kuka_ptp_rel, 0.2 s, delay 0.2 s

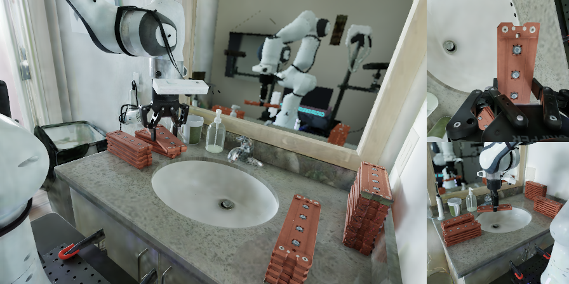R joints 8 -17 -1 -146 -1 129 -58, 420 50 148, 0 -1 -100, -90 44 0, 61. Camera -44 -374 401, 81 45 -38, 52 -85 11

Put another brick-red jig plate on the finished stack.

PTP_REL {A1 -4.81, A2 -0.17, A3 -3.00, A4 0.61, A5 -1.54, A6 -0.73, A7 3.54}
GRIP(20.7)
